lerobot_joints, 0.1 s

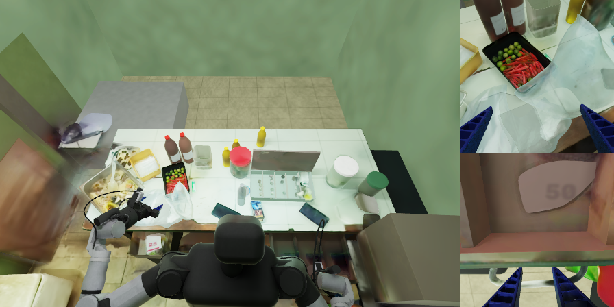R joints 56 -43 -17 -124 -52 59 -101, 6 -441 -73, 10 1 -99, 3 -100 0, 36. L joints 46 66 58 -122 110 51 118, 336 413 250, 74 -32 -59, -38 -92 3, 103. Camera -116 -18 1337, 57 3 -82, 3 -100 -2
{"right_j1.pos": 56.3, "right_j2.pos": -43.3, "right_j3.pos": -17.1, "right_j4.pos": -123.7, "right_j5.pos": -52.0, "right_j6.pos": 59.2, "right_j7.pos": -100.7, "right_grip.pos": 35, "left_j1.pos": 46.3, "left_j2.pos": 66.1, "left_j3.pos": 58.0, "left_j4.pos": -122.3, "left_j5.pos": 110.3, "left_j6.pos": 51.1, "left_j7.pos": 117.8, "left_grip.pos": 100}

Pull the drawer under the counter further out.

{"right_j1.pos": 59.2, "right_j2.pos": -42.4, "right_j3.pos": -17.4, "right_j4.pos": -123.4, "right_j5.pos": -52.5, "right_j6.pos": 57.5, "right_j7.pos": -102.4, "right_grip.pos": 35, "left_j1.pos": 46.3, "left_j2.pos": 66.1, "left_j3.pos": 58.0, "left_j4.pos": -122.3, "left_j5.pos": 110.3, "left_j6.pos": 51.1, "left_j7.pos": 117.8, "left_grip.pos": 100}
